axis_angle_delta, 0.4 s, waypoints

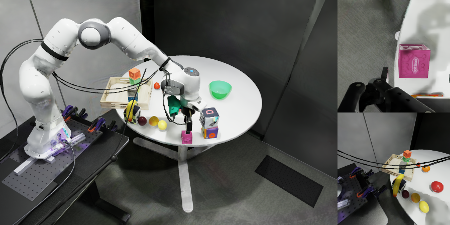R 356 -565 100, -1 1 -100, 85 52 0, 86. Camera -551 -917 1039, 68 34 -65, 46 -89 1

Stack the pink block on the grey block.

position: 0.1 -0.1 -6.6; rotation: -0.80 0.21 -0.57 0.7; gripper: 8.6
